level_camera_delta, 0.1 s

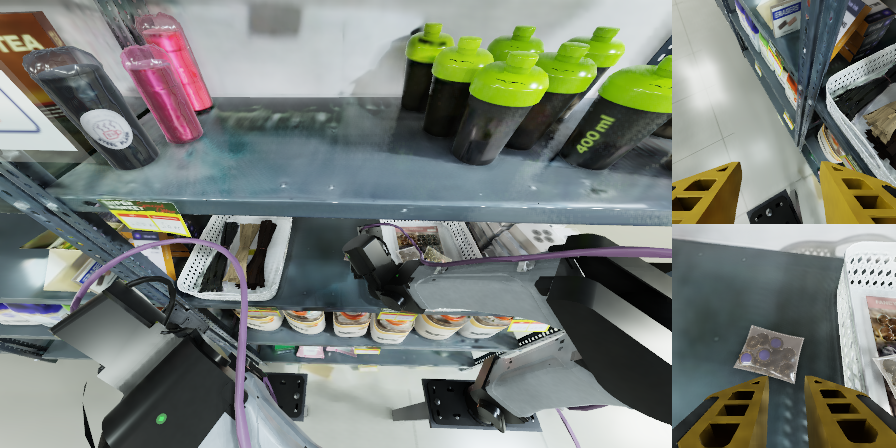R 79 525 348, -4 60 80, 99 -5 9, 20. L -293 386 107, -69 64 34, 49 6 87, 48. Camera 603, -1 75 66, 100 1 0

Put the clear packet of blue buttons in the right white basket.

R487488505503498504500 L500500500500500500501
